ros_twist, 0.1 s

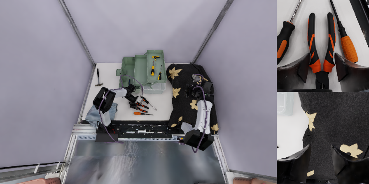R 252 -355 209, 70 6 -71, 8 -100 -1, 49. L 212 49 24, -33 -70 -63, -93 37 8, 57. Camera -177 29 982, 49 2 -87, 1 -100 -2

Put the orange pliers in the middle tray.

right_twist: {linear: {x: 0.000, y: 0.000, z: 0.000}, angular: {x: 0.00, y: 0.00, z: 0.00}}
right_gripper: {position: 0.050}
left_twist: {linear: {x: 0.001, y: -0.004, z: 0.001}, angular: {x: 0.03, y: -0.02, z: 0.00}}
left_gripper: {position: 0.016}
